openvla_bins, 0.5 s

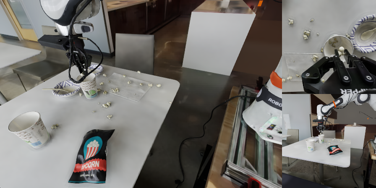R -265 -102 637, 3 79 61, -88 -27 39, 22. Camera 447, -3 -79 -62

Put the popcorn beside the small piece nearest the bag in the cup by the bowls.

130 154 147 128 128 128 62
